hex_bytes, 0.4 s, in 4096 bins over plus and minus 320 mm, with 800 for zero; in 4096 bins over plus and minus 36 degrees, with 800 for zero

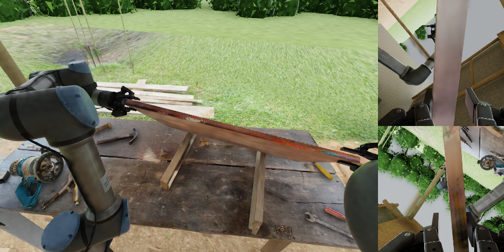R 442 389 320, -88 5 48, -36 59 -72, 33. L -222 402 604, 91 -11 -40, 27 -59 76, 42. Camera 844, 0 65 76, 100 0 0

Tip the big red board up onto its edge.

8027748067F08098919F27FD8888027E581D75C88C
